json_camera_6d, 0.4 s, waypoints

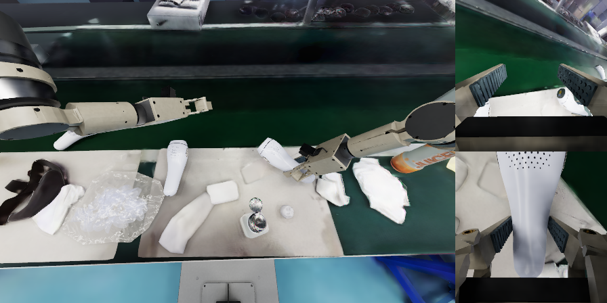R 208 53 501, -26 30 92, 65 -65 40, 52. L -82 -120 438, 43 -29 86, 88 -9 -47, 74. Base. Head 0 63. Camera 527, 0 -45 -89
{"right": {"position": [0.208, 0.053, 0.501], "rotation": [-0.713, -0.701, 0.023, 0.650, -0.648, 0.398], "gripper": 0.052}, "left": {"position": [-0.082, -0.120, 0.438], "rotation": [-0.208, -0.954, -0.217, 0.880, -0.086, -0.467], "gripper": 0.074}, "base": [0.000, 0.000, 0.000], "head": [-0.001, 1.100]}

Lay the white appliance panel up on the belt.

{"right": {"position": [0.167, 0.025, 0.419], "rotation": [-0.507, -0.846, 0.165, 0.815, -0.408, 0.410], "gripper": 0.011}, "left": {"position": [-0.082, -0.121, 0.437], "rotation": [-0.200, -0.955, -0.217, 0.884, -0.080, -0.460], "gripper": 0.075}, "base": [0.000, 0.000, 0.000], "head": [0.000, 1.096]}
